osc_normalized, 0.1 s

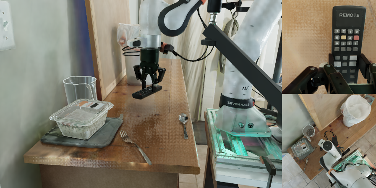R 359 53 84, 1 -1 -100, -93 38 -1, 42. Camera 215 1003 356, 17 -94 -29, -98 -18 0

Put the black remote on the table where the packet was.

[0.036, -0.107, -0.013, 0.001, -0.003, -0.017, 0.95]
